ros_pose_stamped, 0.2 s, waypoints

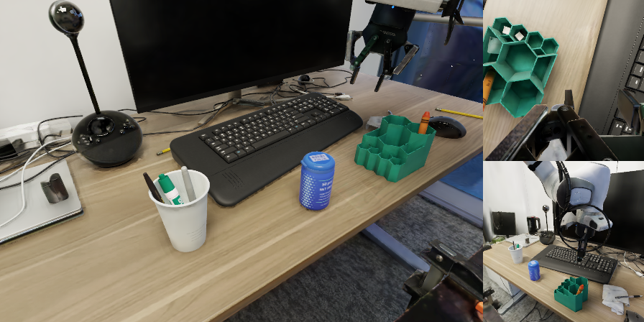R 668 -73 163, 7 21 -97, 88 45 16, 50. Camera 252 455 368, 75 -39 -54, -48 -87 -4
pose: {position: {x: 0.6681, y: -0.0726, z: 0.1626}, orientation: {x: -0.511, y: -0.852, z: -0.110, w: 0.024}}
gripper: {position: 0.0500}

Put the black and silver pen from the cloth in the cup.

pose: {position: {x: 0.6713, y: -0.1208, z: 0.1447}, orientation: {x: -0.474, y: -0.878, z: -0.068, w: 0.007}}
gripper: {position: 0.0501}
